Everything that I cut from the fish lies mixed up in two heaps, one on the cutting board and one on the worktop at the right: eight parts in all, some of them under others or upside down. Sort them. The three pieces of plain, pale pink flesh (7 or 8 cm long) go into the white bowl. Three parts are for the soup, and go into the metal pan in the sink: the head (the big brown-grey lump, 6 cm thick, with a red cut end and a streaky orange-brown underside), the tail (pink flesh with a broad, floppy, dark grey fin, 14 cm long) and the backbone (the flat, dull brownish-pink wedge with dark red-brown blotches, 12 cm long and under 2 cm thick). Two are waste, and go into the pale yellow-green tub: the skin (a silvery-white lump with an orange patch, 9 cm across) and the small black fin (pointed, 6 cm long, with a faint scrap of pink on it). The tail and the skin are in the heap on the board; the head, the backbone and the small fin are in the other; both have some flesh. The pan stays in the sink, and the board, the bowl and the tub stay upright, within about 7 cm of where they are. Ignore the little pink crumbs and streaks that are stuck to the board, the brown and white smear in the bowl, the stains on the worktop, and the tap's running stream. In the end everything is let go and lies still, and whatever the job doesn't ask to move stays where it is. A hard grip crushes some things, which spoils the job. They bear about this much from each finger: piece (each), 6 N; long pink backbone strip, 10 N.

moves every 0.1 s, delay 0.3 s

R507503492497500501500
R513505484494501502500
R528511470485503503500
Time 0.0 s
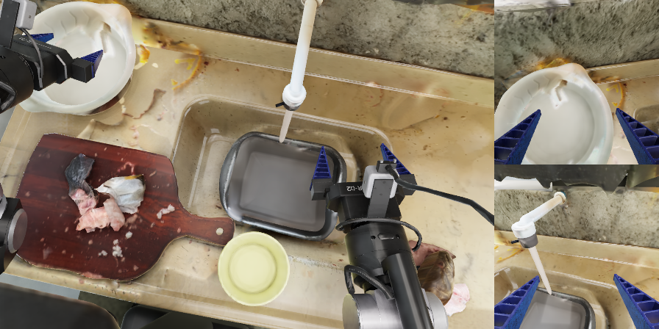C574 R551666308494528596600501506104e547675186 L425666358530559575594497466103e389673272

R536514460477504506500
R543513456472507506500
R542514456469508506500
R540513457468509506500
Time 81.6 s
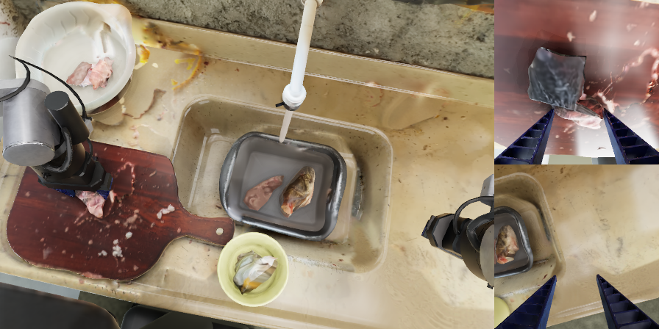C574 R590674268511597523590499457057e568593194 L422709292498599483600501494068e365621286

L513472503
L515479503
L511489501
L504496502
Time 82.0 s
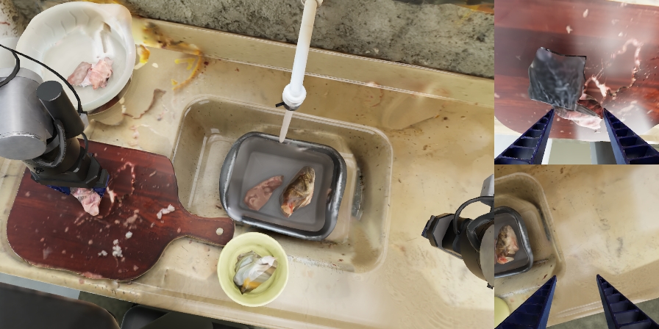C574 R590674268511597523590499457057e568593194 L424700292498598483600501494068e366618286

hold
hold
hold
hold
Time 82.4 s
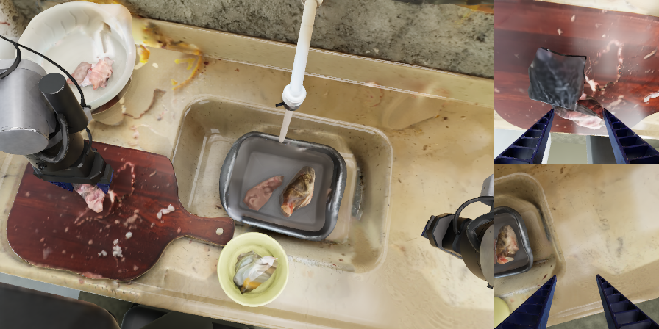C574 R590674268511597523590499457057e568593194 L427696293498599483600501494068e368616287

hold
L511500502500502499490
L521501505501503498490
L540502510504506494490
L554504515506509491490
L563504516508513489490
L565504517509515487490
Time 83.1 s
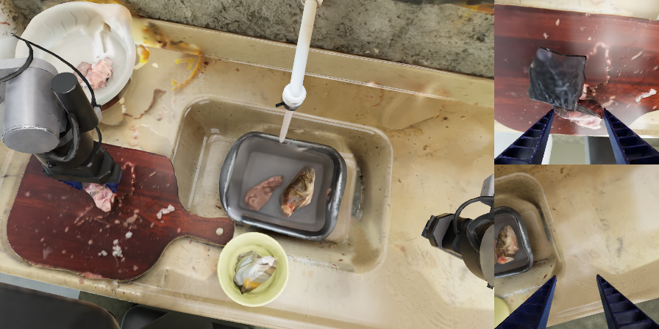C574 R590674268511597523590499457057e568593194 L433696294500599484600498490068e373617289

L566505515511516486490e532519506
L565507514512516487490e531522504
L566511506512517487490
L566513505514517487490
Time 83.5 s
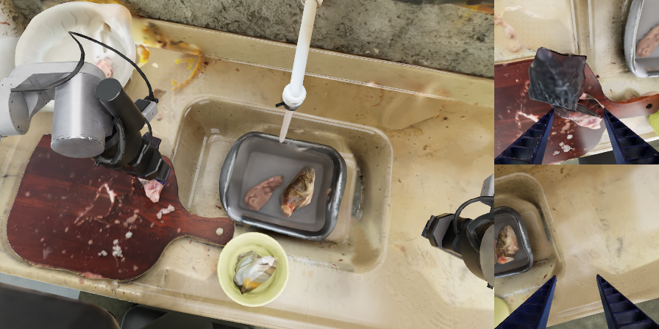C574 R590674268511597523590499457057e568593194 L459698301515599495594485469067e387622293

L563519497514516489490
L561523492514515490490
L555529486513514492490e531530491
L549532485512512493490e530533488
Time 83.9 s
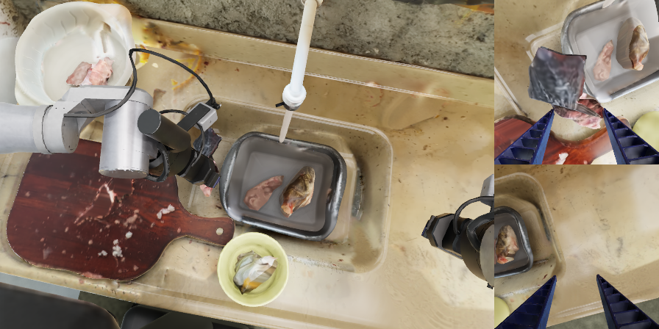C574 R590674268511597523590499457057e568593194 L487703304534594509579477443067e401630293

L537535485508508494490
L525536490506506496490
L512533496503503499490
L504528498
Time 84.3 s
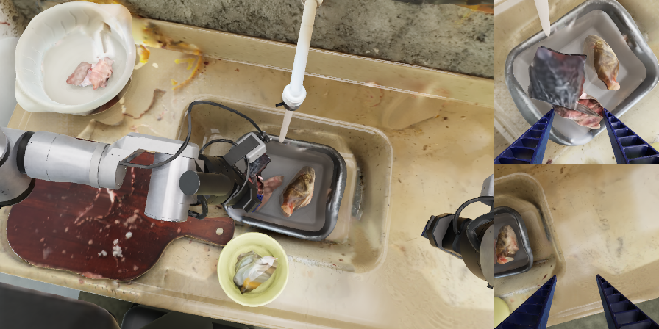C574 R590674268511597523590499457057e568593194 L510714299548586518563481425067e413640290

L500518501
L500511500
L500505499
L500501500500500500460
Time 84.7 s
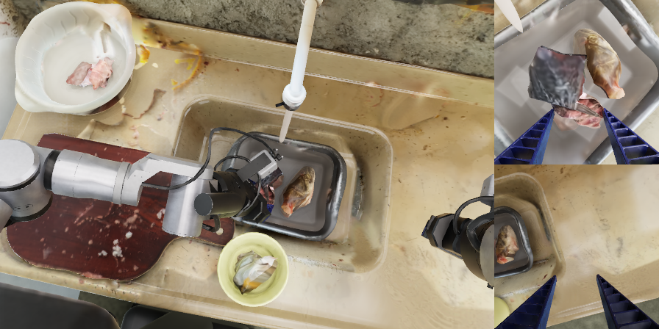C574 R590674268511597523590499457057e568593194 L515726297551584520559483421067e418648286

L500500500501500500468
L500501500501500500477
L500501499500500500479
L500501499499500500479
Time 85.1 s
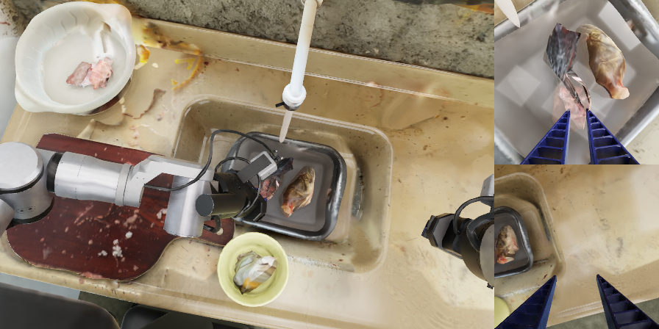C574 R590674268511597523590499457057e568593194 L515728297550584520560483422022e419649286

L500501499500500500479
hold
hold
hold
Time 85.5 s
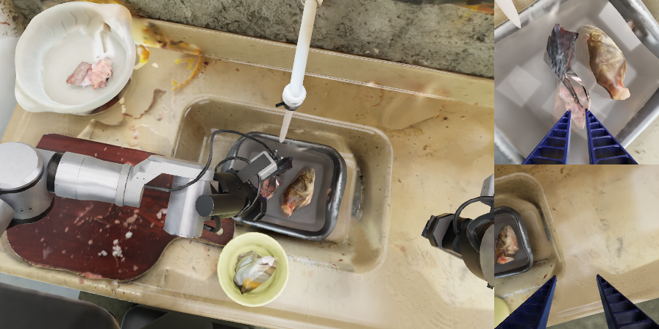C574 R590674268511597523590499457057e568593194 L515728298550584520560483422021e419649286

hold
L499500499499500500530
L499500499499500500530
L500500501500500500523
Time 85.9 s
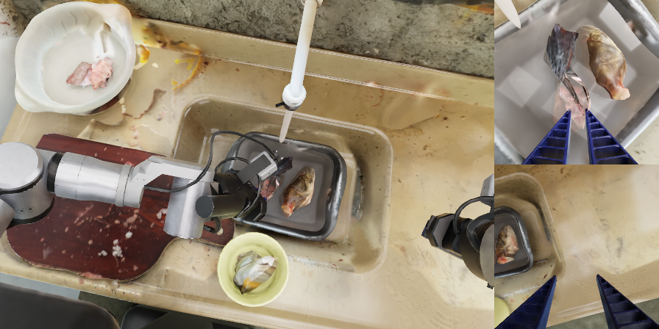C574 R590674268511597523590499457057e568593194 L516728298550584521560484421021e419649286

L500499503501500499505
L500499502
hold
hold
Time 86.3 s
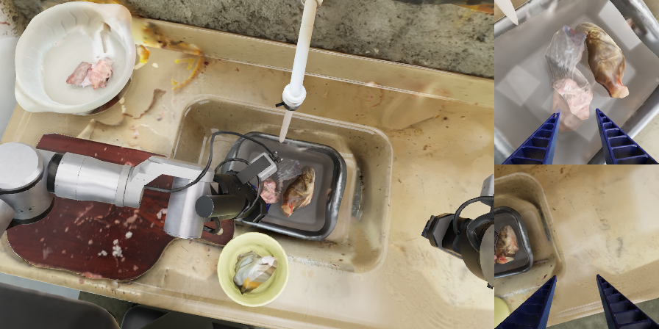C574 R590674268511597523590499457057e568593194 L515728297550584520559483421049e419649286

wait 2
L495491498
L489481496
L481464492
L474452488
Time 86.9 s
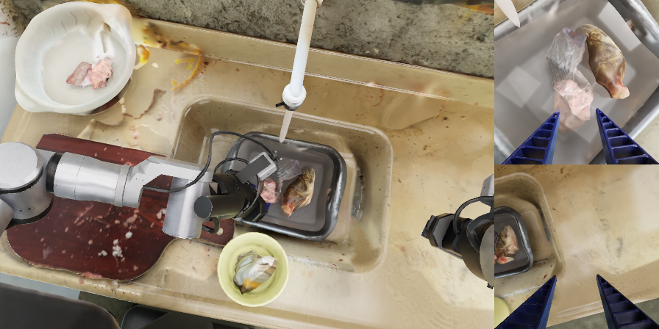C574 R590674268511597523590499457057e568593194 L515727297551584520560483421050e417648286

L472444485
L471441484
L480443484e482479506
L489447485e492482503
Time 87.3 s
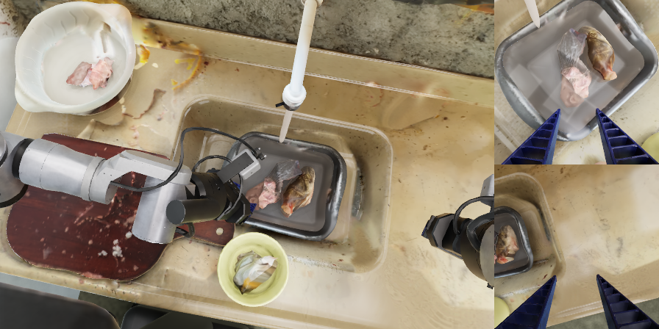C574 R590674268511597523590499457057e568593194 L505712294550584521560483422050e408641291

L508463488
L524476494
L540493495
L550503499
